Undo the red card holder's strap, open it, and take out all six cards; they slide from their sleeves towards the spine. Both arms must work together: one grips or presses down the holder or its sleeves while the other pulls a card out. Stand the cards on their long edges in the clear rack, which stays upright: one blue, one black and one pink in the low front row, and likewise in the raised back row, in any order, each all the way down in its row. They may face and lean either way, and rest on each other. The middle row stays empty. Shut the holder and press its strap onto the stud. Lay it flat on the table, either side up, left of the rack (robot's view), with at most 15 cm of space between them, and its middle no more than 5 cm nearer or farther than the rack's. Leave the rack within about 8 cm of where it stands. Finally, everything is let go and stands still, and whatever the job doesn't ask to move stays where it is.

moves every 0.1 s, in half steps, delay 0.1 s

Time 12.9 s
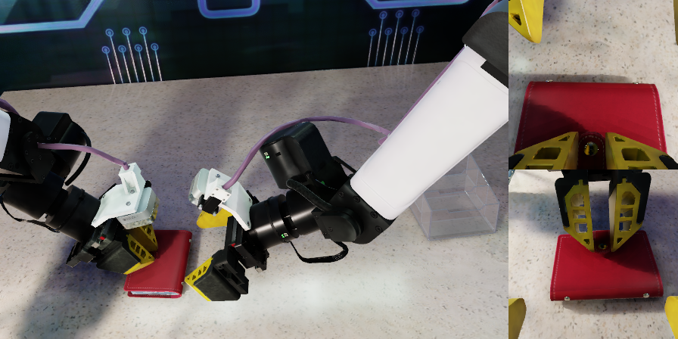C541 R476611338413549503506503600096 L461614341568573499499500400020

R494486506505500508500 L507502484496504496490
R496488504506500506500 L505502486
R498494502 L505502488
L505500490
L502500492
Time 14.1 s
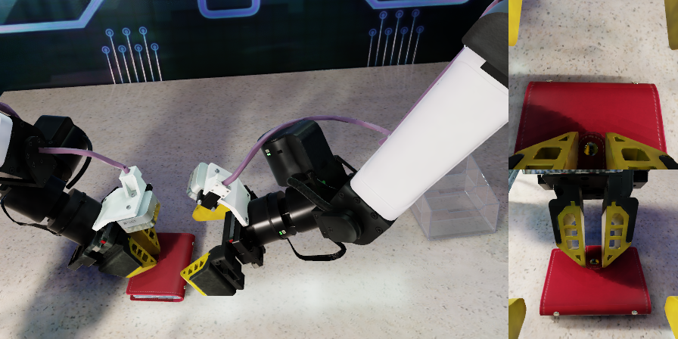C541 R475608339411545505506500600096 L462615340569572498497500400020

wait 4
R490500503500500504500
R480498507502500508500
R461508510501502512500
R445512513503502516500
R445516513503502516483
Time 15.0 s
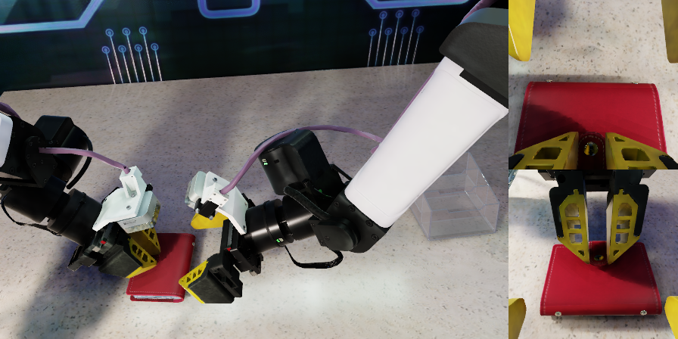C541 R474612337411545503505502600096 L462615339569572498497500400020

R449510519503502514483
R463504516501502510472
R468516506500498506480
R474514500498498502489 L504498498500500498490
R474516500 L504496498500500496490
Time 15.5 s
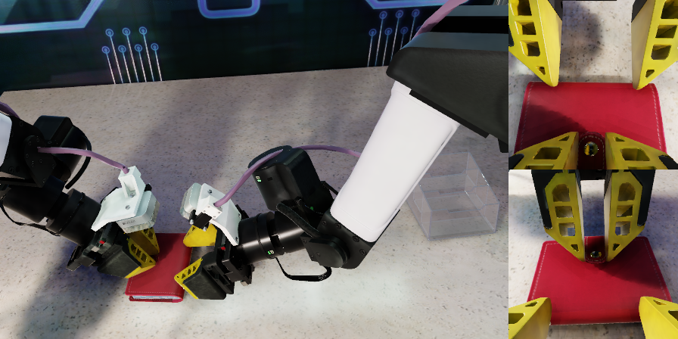C541 R471616339409541505506502600060 L462615339569572498497500400020

R476516499 L510490499501502484490
R476516499 L512486497502504474490
R478516499 L512478497501504458490
R478516499 L514472495501506444490
R480516497 L514470495502504436490
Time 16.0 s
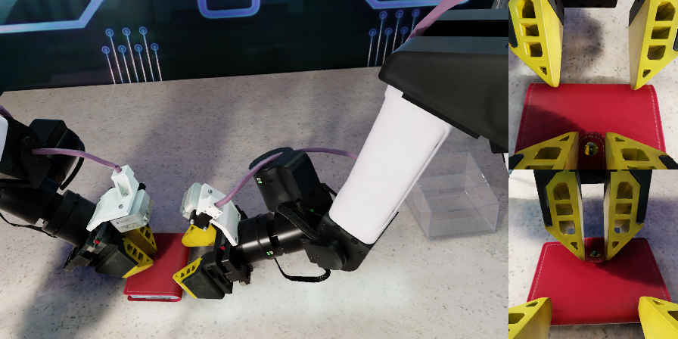C541 R470616339409541505507502600060 L461614340576565497497500400020

R480516497 L512470493502504432490
R480516499 L510472493500502434490
R480516497 L510474493500502436490
R480516497 L510482495499502450490
R480516497 L510488495496502464490
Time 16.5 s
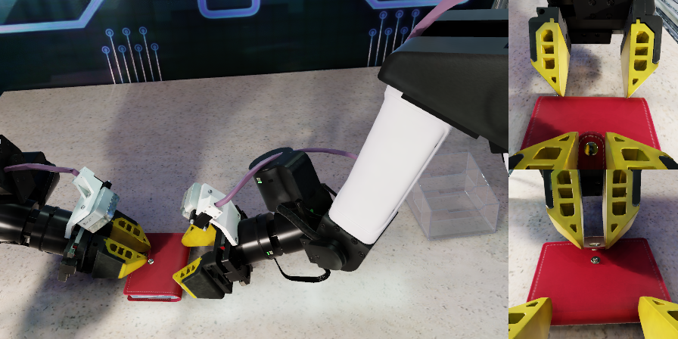C541 R470616339409540505507502600060 L460612340593537497497500400020

R480516497 L512492497497502478490
R480516497 L512496497497502486490
R480516497 L514498497497502490490
R480516497 L514498497497502492490
R480516497 L514498497497502492490
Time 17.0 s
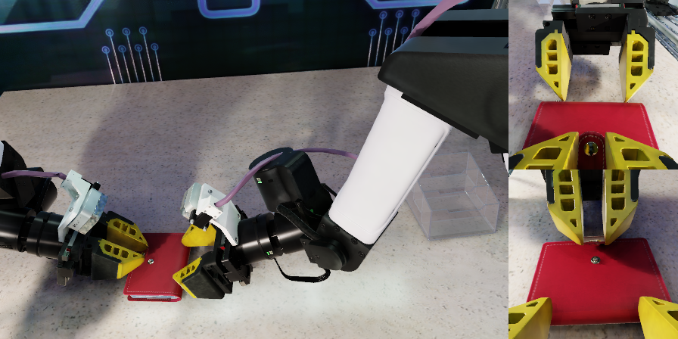C541 R470616339409540505507502600060 L459611340595531497497500400020

R480516497 L514498497497502492490
R480516497 L514498497497502492490
R480516497 L514498497497502492490
R480516497 L514498497497502492490
R480516497 L514498497497502492490
R480516497 L514498497497502492490
R480516497 L514498497497502492490
R480516497 L514498497497502492490
R480516497 L514498497497502492490
R480516497 L514498497497502492490
R480516497 L514498495495502492509
R480516497 L512498495494502494500
R480516497 L510496493494502496500
R480516497 L506494492494502498500
R480516497 L502492492494502500500
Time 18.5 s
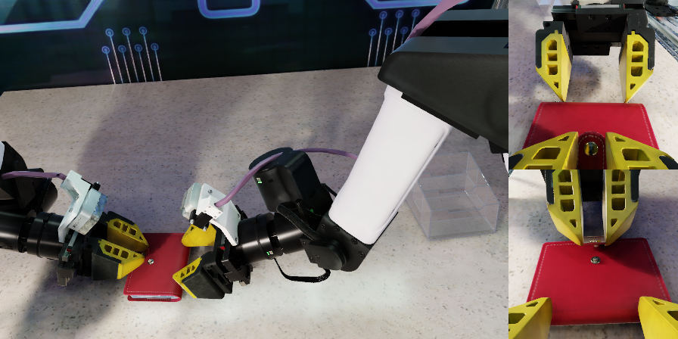C541 R470616339409540505507502600060 L459611340595531497497500400021

R480516497 L497488492494502504500
R480516497 L494486494496502504500
R480516497 L492484496
R482516499 L492484498
R484518499 L494484500
R488518501 L496484502
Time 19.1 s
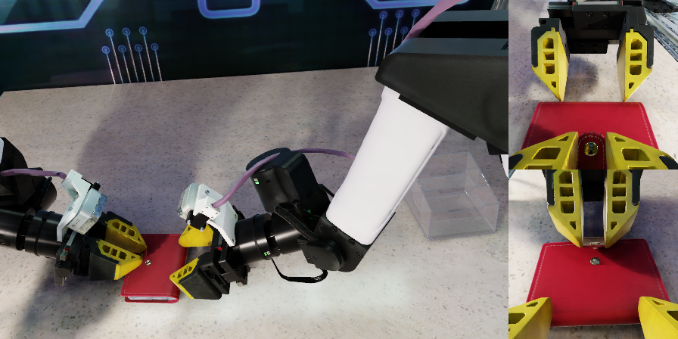C541 R469616338408540505506502600060 L459611339594533495495499400021

R488518501 L498484502
R488518501 L498484502
R488518501 L498486502
R488518501 L498486502
R488518501496500494500 L498486502
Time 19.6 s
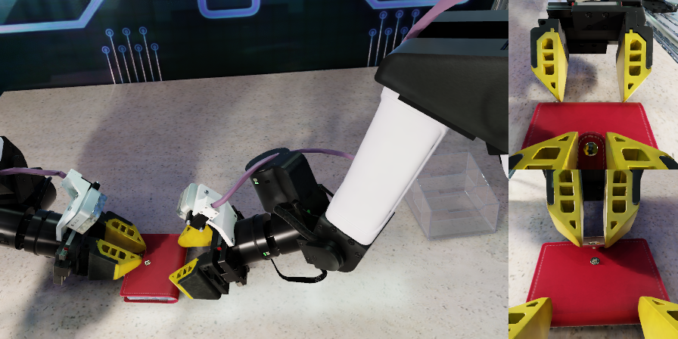C541 R469616338408540505506502600060 L459611339594533495495499400021

R490518501496500494500 L498486502
R490520501496500494500 L498488502
R490520501496500494500 L500490504
R490520501496500494500 L500492502
R492520502496500494500 L500492502
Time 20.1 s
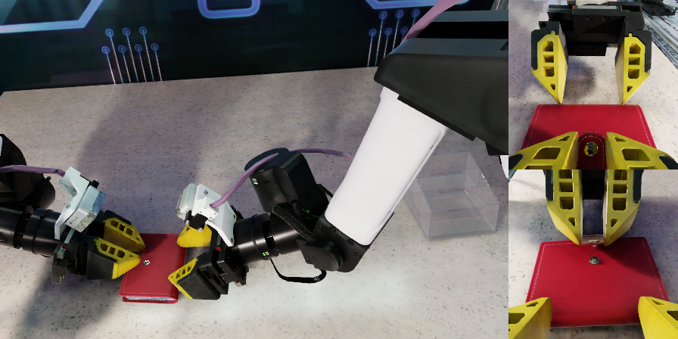C541 R469616338408540504506502600060 L459610339594533495495497400021

R492520502496500494500 L500494504
R492520502496500494500 L502496504
R492520502496500494500 L502498502
R492520502496500494500
R492520502496500494500
R492520502496500494500
R492520502496500494500
R492520502496500494500
R492520502496500494500
R492520502496500494500
R492520502496500494500
R492520502496500494500 L500502504502498500523
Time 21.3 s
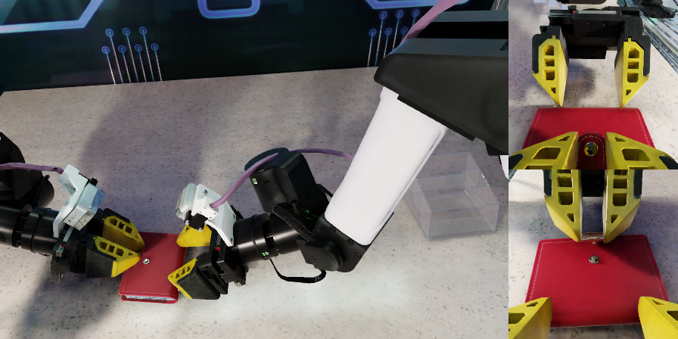C541 R469616338408540505506502600060 L459609339594532495496497400021

R492520502496500494500 L500502502502500500523
R496520500495500492500 L496510500502500506513
R506520496495500490500 L492522496501504514500
R517512491493500488500 L480530495500504532506
R525502488491498485500 L468538494499506550506
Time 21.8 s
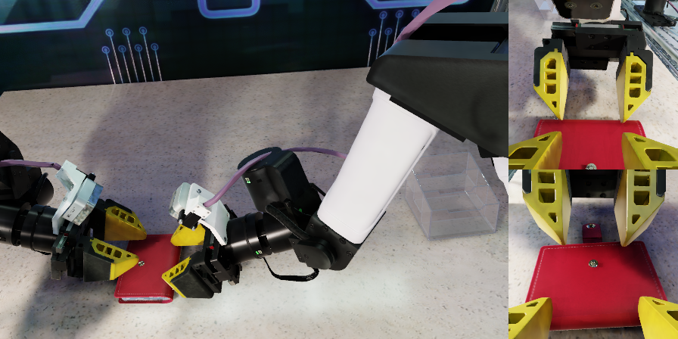C541 R467616339408539504505502600060 L459608339595530496497495400044

R557484482489496479508 L452538497502506572515
R590468475490494473508 L440540500503506586512
R630452470492492471516 L444536505503504576510
R652432473495490476512 L453530507504504564500
R652414475499488482518 L470526506501504542500
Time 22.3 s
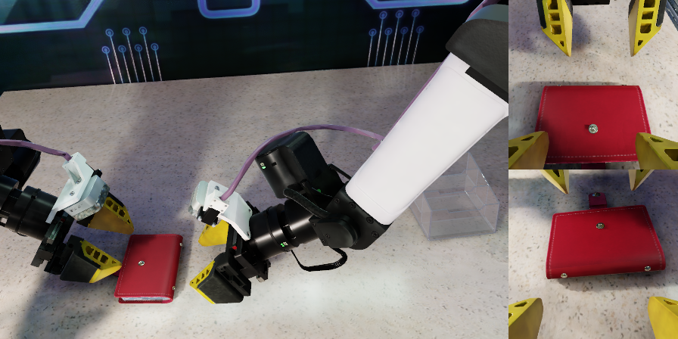C541 R483612337417556502507506600078 L453609340579561497497499400063

R646412471499486486512 L480518507502504528500
R618426473500488492511 L484514507501504520500
R592440478502490498505 L486512507501504518500
R547454481502490504500 L486512507501504516500
R519456489505492510500 L486512507501504516500
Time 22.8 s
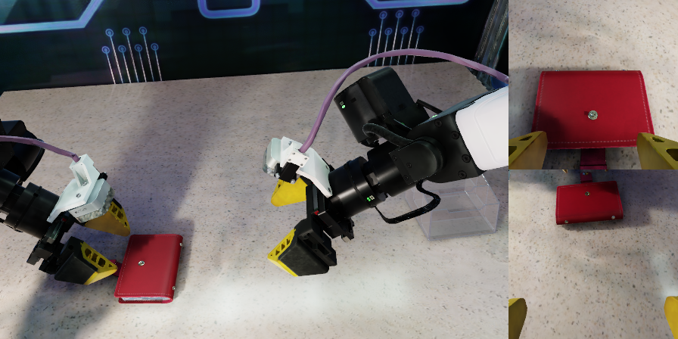C541 R505601338423564504508504600095 L452610340575566497497498400063

R500456494507492514500 L486512507501504514500
R494452500509492517500 L486510507501504514500
R494450502511494517500 L488510505501504512500
R494450502511494517500 L492512500499504510500
R492450503511494519500 L494512496500502506500
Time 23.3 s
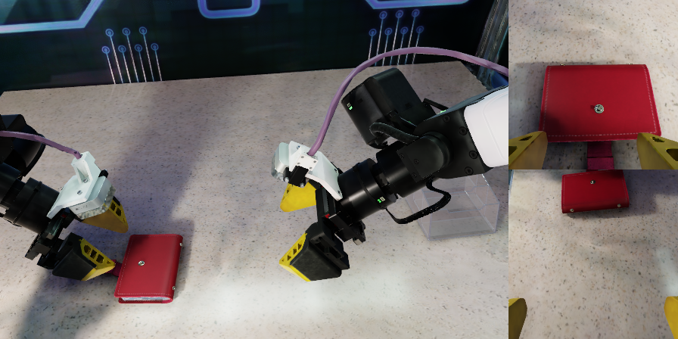C541 R506602337424565502507506600095 L450610341572569497496499400063

R492450503511494519500 L498508498
R492454503509496517500 L498506498
R494468502507496510500
R494482504506498506500
R496492506
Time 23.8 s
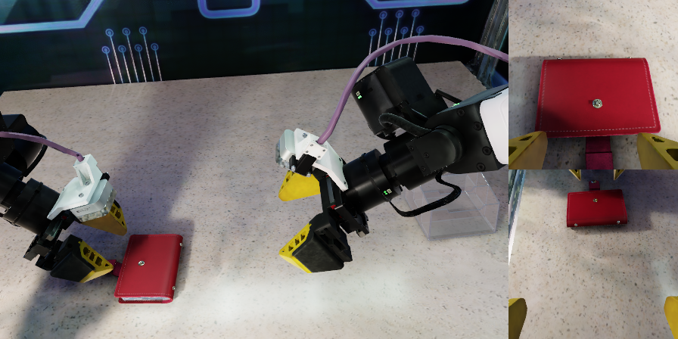C541 R505596336420559502504503600095 L450611341571571496496499400063

R498496506
R498496506
R498496506
R498496506
R500498504
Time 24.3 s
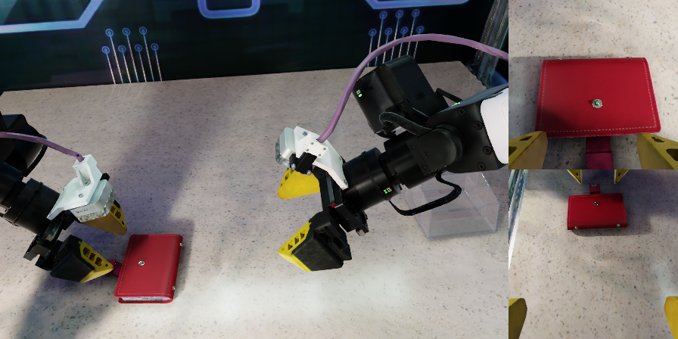C541 R505596337419559502504502600095 L450611341571571496495499400063

hold
hold
hold
hold
hold
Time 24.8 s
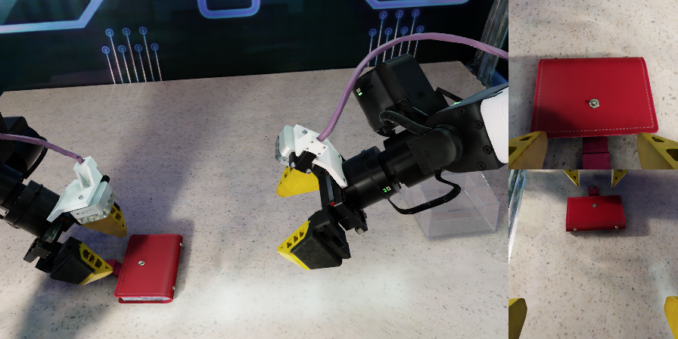C541 R505595337419558503504501600095 L450611340571571496495499400063

L502498504
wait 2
L498506506502498500500
L494512508506498500500
L486526505504494500500
L478538503504492498500
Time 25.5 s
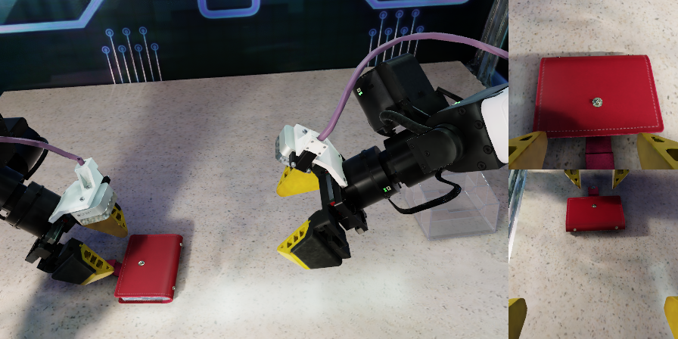C541 R505595337419558503504501600095 L450613340571571497496500400063

L476536501502490498500
L478528503502492500500
L492512505502494500500
L500504508
L508500506
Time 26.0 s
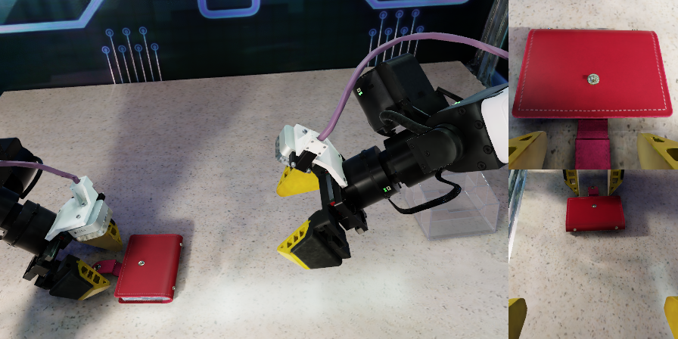C541 R505595337419558503504501600095 L447618340571571500499500400063

L516498505
L518498501
L520496499
L514494499
L508494500
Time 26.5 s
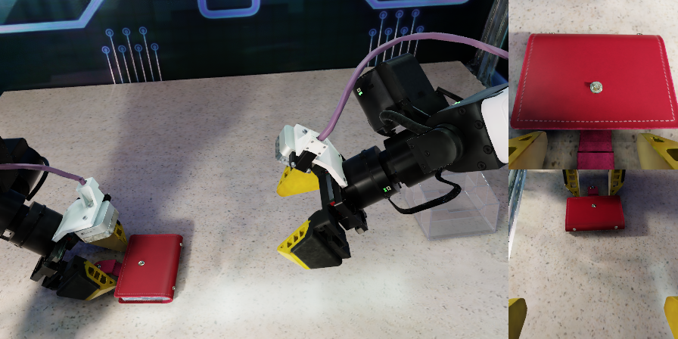C541 R505595337419558503505501600095 L449619340571570500500500400063

L504494498
L502494498
L502494498
L502494498
L502496498
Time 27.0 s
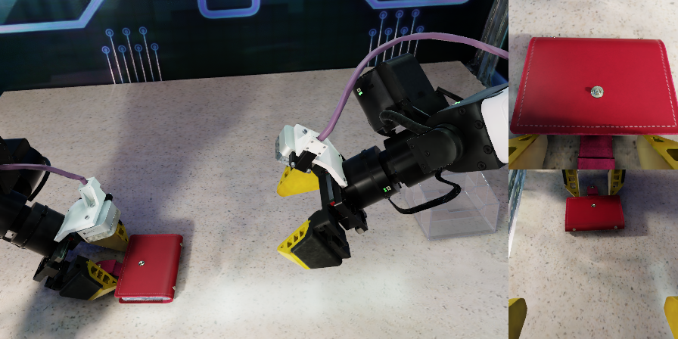C541 R505595337419559503505501600095 L450619340572569500501499400063

L500496502
L498496504
L498496504
L498496504
L498498504
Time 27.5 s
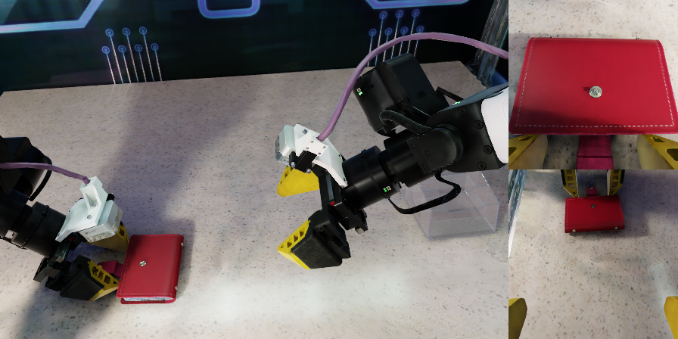C541 R505595337419559503505501600095 L450618339571570501502499400063

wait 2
L500498502
L502496500500502500500
L504490500498502500500
L506484498
L510474497496500500500
L514462497
L520452499492496502500
L526446502492494503500
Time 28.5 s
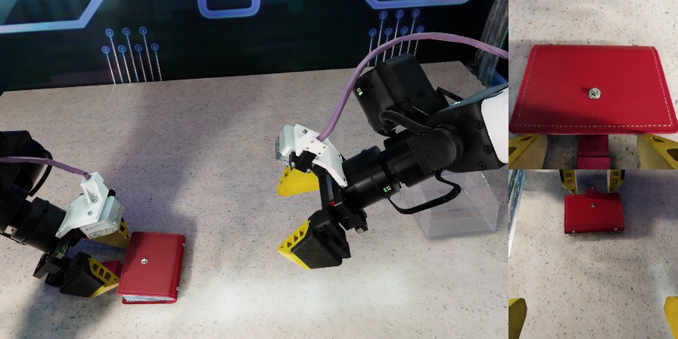C541 R505595337419559503505501600095 L451615339570571501501500400063

L538446504492492507500
L548446505491492511500
L560456510493490516500
L567464514497488520500
L573482517499488524500
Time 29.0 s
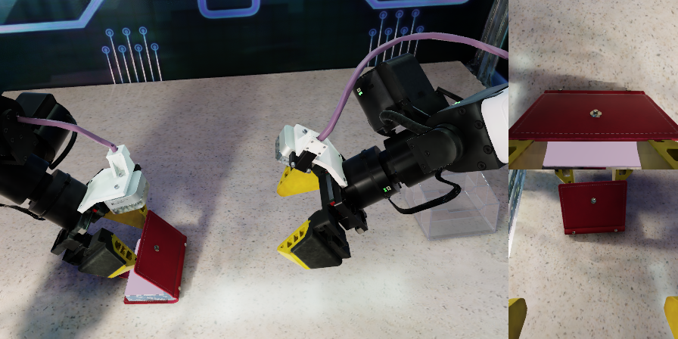C541 R505595337419559503505501600095 L463606339565576499501498400063

L577496525505488524500
L574514533509490521500
L572528537511490519500
L560546536507492516500
L552556533505494514500
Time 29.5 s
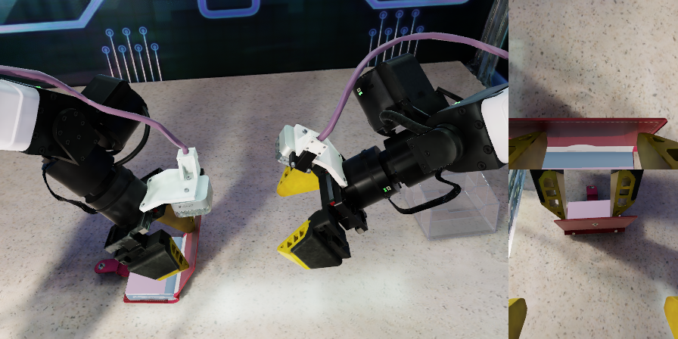C541 R505595337419559503505501600095 L477608337554584498500498400063

L538550528505496510500
L528540526505496508500
L519516521506500498500
L513498517502502492500
R498500502 L495464512503508476527
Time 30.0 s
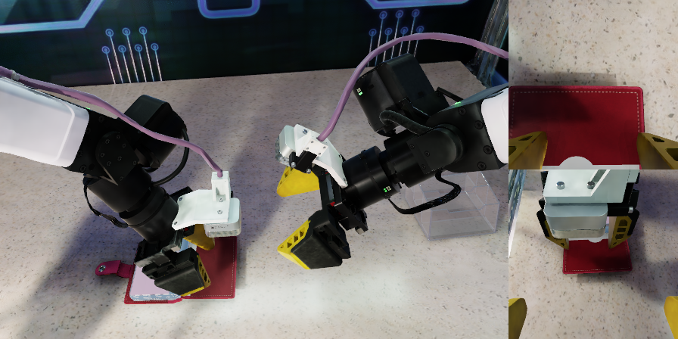C541 R505595337419559503505501600095 L481615336549587497500497400063

R498500506500502500500 L482434503502512462527
R477504511502504498500 L444422503508514442519
R459508515 L412422493510518431506
R415520521502502494500 L385466487508516428500
R376530522501498490500 L377500486508514428500
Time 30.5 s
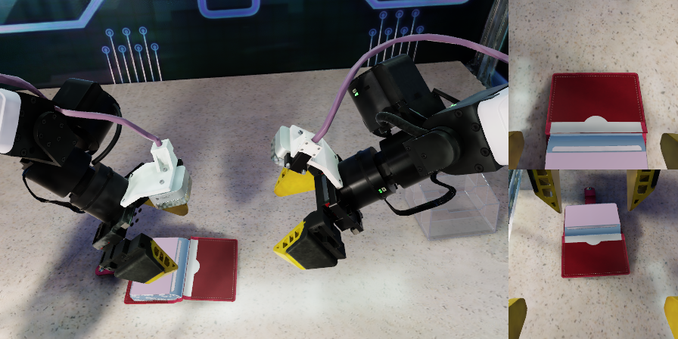C541 R501598337420560503505501600095 L466604341571570502500503400094

R356530529502498492500 L401534488504510438500
R352524533506498496500 L427556485499506450500
R380528531506502500500 L471544486498506464500
R402536526506502500500 L498526494499502476500
R437534518504502500500 L508506500499500484500
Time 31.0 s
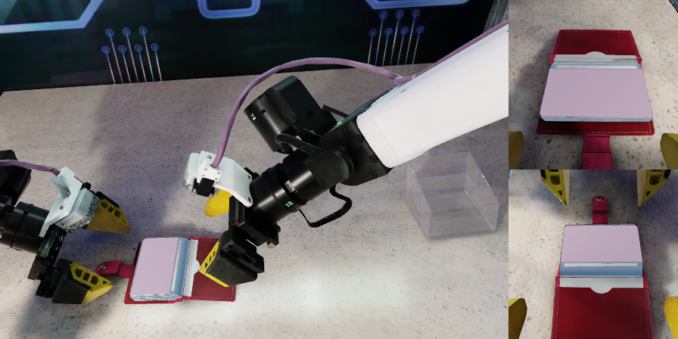C541 R479606337425566498499502600095 L451614340586551500500500400094

R455528513502502502500 L506500500497498488500
R467512512 L506502500497500490500
R471504512 L504502498497500490500
R473502510 L504502498497500490500
R475504508 L504502500497498490500
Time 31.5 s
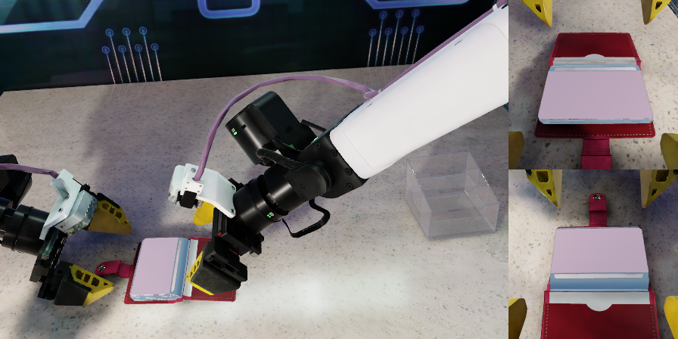C541 R476610338425566498499502600095 L451613340587550500499501400094

R475504508 L502500500497498492500
R477506509
R480504507
R488498507
R492494505
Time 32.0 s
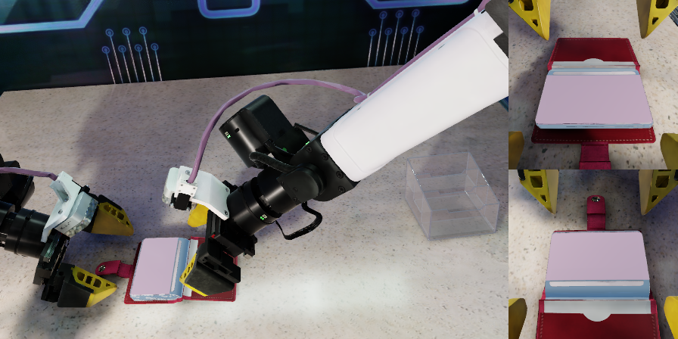C541 R474611339425566498499502600095 L452614340589546500500500400094

R496496504
hold
hold
hold
hold
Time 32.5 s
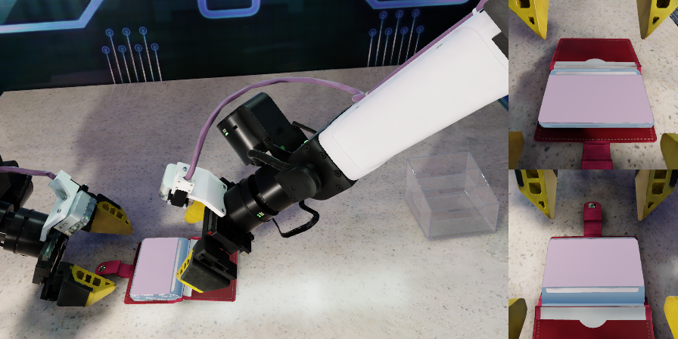C541 R473610339424565499500501600095 L451613340589546500500500400094

hold
hold
R496504500
R490508501502502500500
R482518501
R474526498
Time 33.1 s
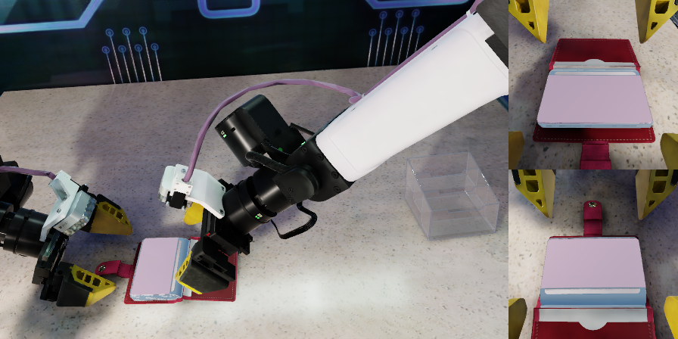C541 R472611339424565499500501600095 L451613340589546500500499400094

R476528501
R480524501502502500500
R486514503
R490506503502500502500
R494500504
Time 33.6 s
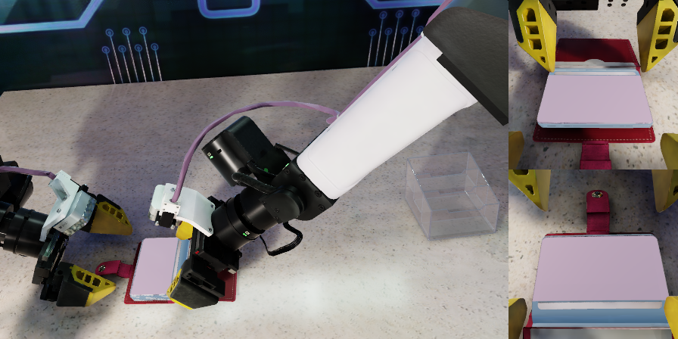C541 R469617338425567499500501600095 L451613340589546500500499400094

R498498504
hold
hold
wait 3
R500498500
R500496500
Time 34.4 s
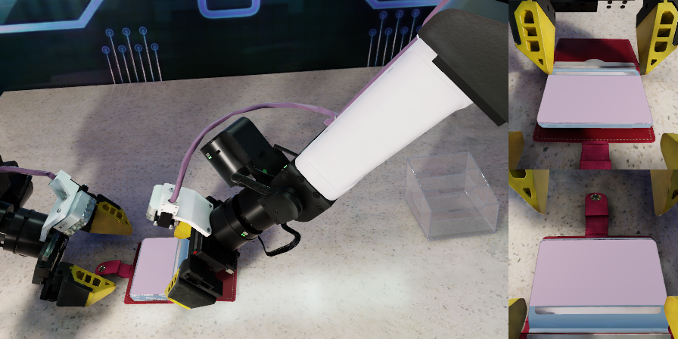C541 R468617338425566500500500600095 L451613340589546500500499400094

hold
R500496500
R500496500
R500496500
hold
hold
hold
R498496500
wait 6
R502500498
R502498498
hold
hold
hold
hold
hold
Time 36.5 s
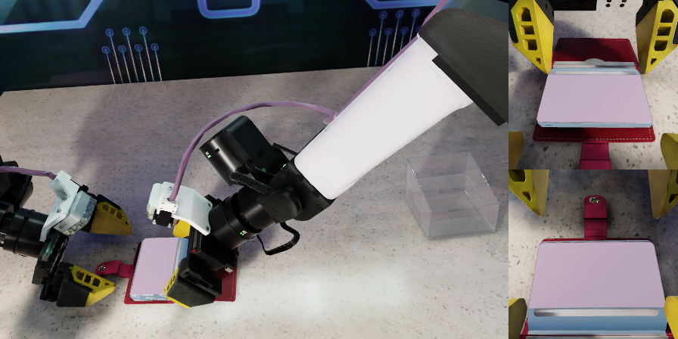C541 R468617338425566499500501600095 L451613340589546500500499400094

hold
hold
R500496500500500500495
R498496500500500500495
R498496500500500500492
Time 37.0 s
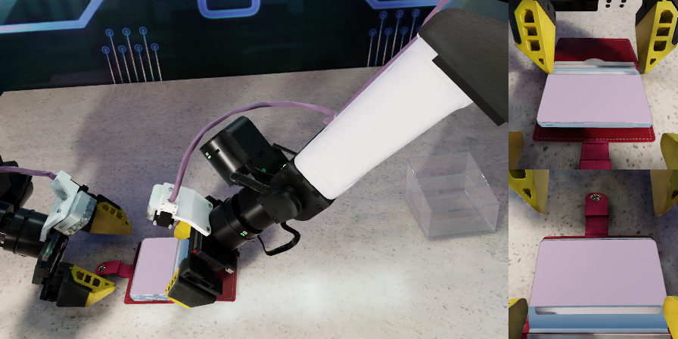C541 R469617338425567499500501600090 L451613340589546500500499400094

R498494502500500502492
R498496502500500502492
R500496500500500500493
R498496500500500500495
R498496500500500500495
